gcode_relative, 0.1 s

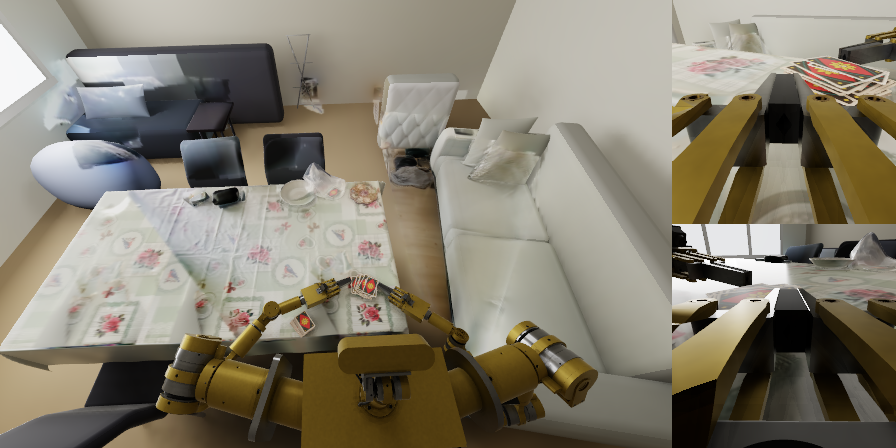R 420 -137 35, 65 76 -9, 76 -65 0, 0. L 454 15 36, 42 -90 -14, -91 -42 0, 0. Camera -111 80 1201, 62 -2 -79, -4 -100 -1

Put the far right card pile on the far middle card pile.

T1 G91 G1 X-0.3 Y-1.6 Z4.7
T2 G91 G1 X0.2 Y2.7 Z4.2 A0.0 B0.2 C0.1 S0.0
